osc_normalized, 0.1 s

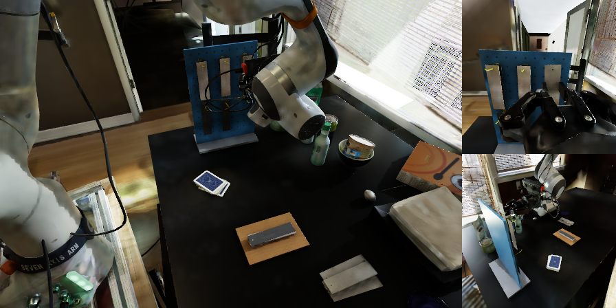R 595 233 307, 20 98 -2, 98 -19 5, 30. Camera 160 -400 626, 37 66 -65, 86 -51 -2

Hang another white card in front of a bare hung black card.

[0.000, -0.001, -0.003, -0.005, 0.000, -0.003, 1.00]
